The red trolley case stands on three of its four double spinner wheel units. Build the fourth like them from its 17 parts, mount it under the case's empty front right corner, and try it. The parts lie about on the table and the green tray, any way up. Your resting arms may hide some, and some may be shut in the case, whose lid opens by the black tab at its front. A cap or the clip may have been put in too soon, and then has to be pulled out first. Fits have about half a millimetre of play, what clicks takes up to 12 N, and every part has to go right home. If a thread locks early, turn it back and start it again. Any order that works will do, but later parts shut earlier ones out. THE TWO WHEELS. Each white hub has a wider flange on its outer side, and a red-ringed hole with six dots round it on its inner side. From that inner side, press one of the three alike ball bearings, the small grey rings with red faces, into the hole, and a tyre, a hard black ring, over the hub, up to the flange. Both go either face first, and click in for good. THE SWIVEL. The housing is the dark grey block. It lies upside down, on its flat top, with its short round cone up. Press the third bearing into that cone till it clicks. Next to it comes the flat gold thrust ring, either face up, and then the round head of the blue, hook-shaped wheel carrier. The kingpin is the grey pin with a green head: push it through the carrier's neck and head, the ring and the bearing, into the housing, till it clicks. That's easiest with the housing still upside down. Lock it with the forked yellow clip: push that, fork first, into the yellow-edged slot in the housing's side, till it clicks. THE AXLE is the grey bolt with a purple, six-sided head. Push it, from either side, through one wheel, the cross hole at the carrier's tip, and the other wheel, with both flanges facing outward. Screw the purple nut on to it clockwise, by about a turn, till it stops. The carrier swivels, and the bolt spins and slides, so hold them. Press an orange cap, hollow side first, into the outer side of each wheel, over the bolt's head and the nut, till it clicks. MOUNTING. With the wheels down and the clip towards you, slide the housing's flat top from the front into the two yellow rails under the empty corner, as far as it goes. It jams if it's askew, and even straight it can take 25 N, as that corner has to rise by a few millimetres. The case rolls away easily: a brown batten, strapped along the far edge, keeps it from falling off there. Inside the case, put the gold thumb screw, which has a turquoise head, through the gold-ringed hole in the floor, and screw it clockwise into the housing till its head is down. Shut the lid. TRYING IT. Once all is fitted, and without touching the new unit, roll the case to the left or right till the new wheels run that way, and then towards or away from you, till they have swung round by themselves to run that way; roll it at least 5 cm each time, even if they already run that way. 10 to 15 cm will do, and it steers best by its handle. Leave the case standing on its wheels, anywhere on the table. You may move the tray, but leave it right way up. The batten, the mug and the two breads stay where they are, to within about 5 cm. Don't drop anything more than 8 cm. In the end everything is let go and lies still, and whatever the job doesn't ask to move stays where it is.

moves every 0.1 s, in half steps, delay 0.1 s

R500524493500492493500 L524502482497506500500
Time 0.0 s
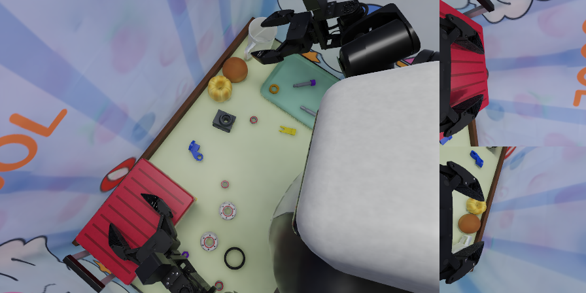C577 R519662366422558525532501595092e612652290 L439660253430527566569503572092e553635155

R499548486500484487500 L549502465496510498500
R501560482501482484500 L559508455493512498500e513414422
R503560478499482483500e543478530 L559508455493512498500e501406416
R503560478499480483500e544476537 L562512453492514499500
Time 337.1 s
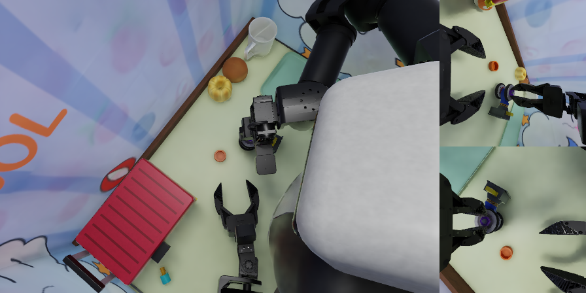C577 R523701304500600505400500491021e575617357 L509703271488537592599500512076e508631140

R500500500500500500488
R500500500500500500488
R500500500498528501490
R500500500500554503490
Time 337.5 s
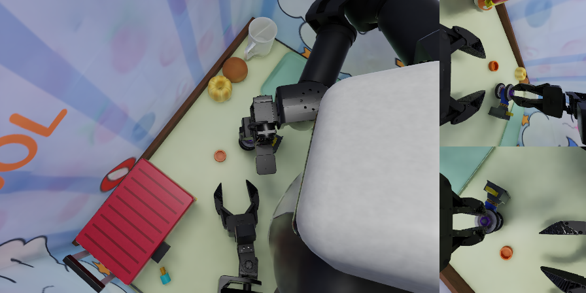C577 R523701305500600505400500499021e574618357 L509703271488537592599500512076e508631140

R499500496500534503490
R500500493498506501490
hold
hold
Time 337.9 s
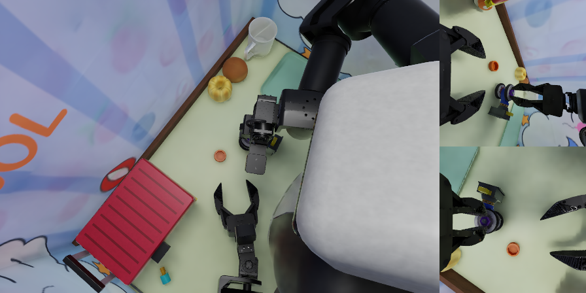C577 R523701304500600505401499514021e572621355 L509703271488537592599500512076e508631140

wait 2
R498490501
R498478501
R497472502
R496470501
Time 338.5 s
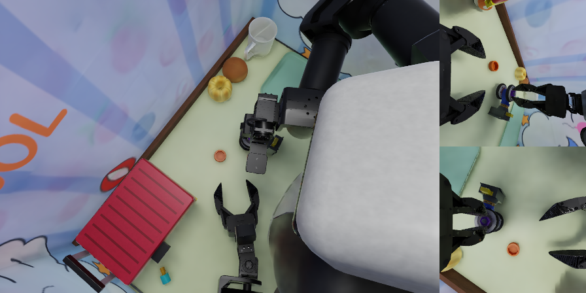C577 R524699304500600505401500514021e572620355 L509703271488537592599500512076e508631140

R485476497501494502490
R471480489501486502490
R463488485500480500490
R459494486500478500490
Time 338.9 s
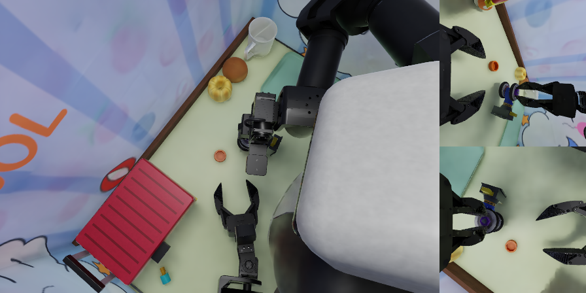C577 R521695302500600505400500507021e568618356 L509703271488537592599500512076e508631140

R456496486501478502490
R456496486500478503490
R456496486500478503490
R456496486501478502490e460478498
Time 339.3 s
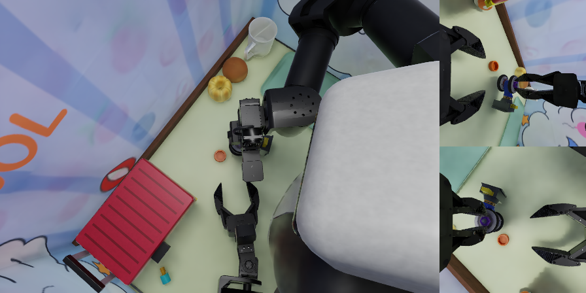C577 R513695298500600504401500488021e563616355 L509703271488537592599500512076e508631140

R455496484501478502490e455474497
R455496487501478502490
R457498487501478502490
R459496486500478503490
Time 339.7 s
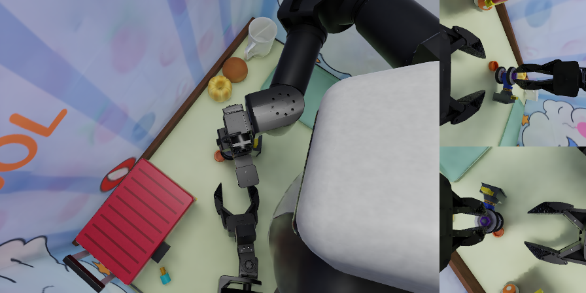C577 R506695294499600504404501472021e556614354 L509703271488537592599500512076e508631140

R471496492500488503490
R474496495501490502490
R474496492501488502490
R472496493501488502490
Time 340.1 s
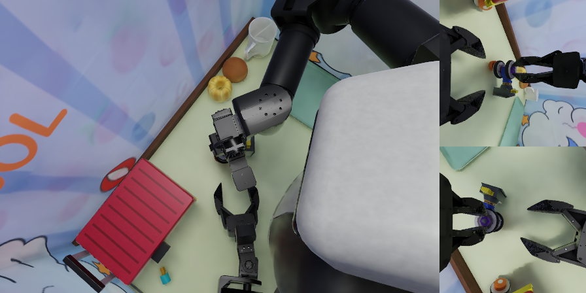C577 R502695292499600503407500463021e553613353 L509703271488537592599500512076e508631140

R479496496501492502490e480484497
R486500498e486488498
R492504503
R497508502
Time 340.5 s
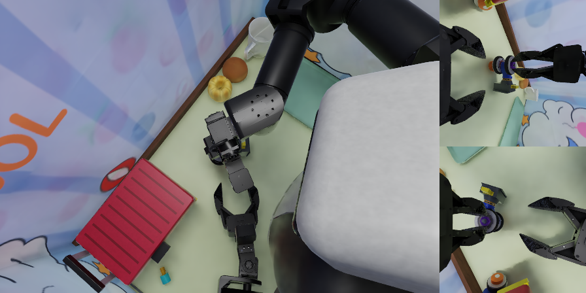C577 R499695291498600504409500459021e550611352 L509703271488537592599500512076e508631140

R498508501
R497508500
R497508500
R496506501
